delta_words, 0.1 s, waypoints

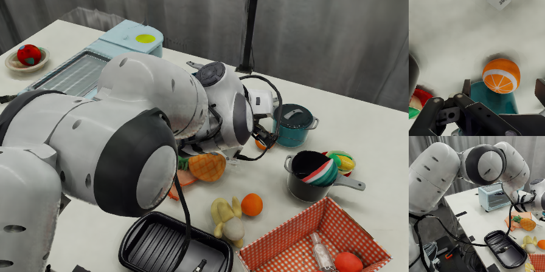R 155 727 715, 42 85 31, -60 1 80, 79. Camera 790, 0 71 70, 100 0 0

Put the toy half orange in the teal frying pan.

R right 13 down 21 away 16 tipaway 1 close 1
